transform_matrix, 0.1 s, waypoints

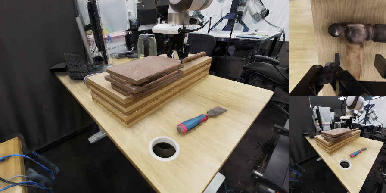R 623 -17 144, 0 0 -100, 100 4 0, 62. Camera 164 513 357, 70 -51 -50, -61 -79 -4
matrix: -0.041 0.999 0.002 0.623 0.999 0.041 -0.001 -0.017 -0.001 0.002 -1.000 0.144; gripper: 0.062

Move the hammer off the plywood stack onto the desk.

matrix: -0.041 0.999 0.002 0.623 0.999 0.041 0.003 -0.017 0.003 0.002 -1.000 0.144; gripper: 0.022
